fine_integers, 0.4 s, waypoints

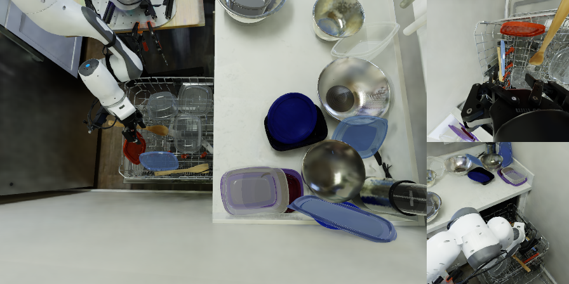R 668 29 -122, 50 17 -85, -86 9 -49, 87. Camera 859 327 752, -15 2 -99, 9 100 0
66778,2881,-12249,-18122,18859,-3152,8722

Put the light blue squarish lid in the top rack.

67122,2911,-12408,-18117,18811,-3196,8739
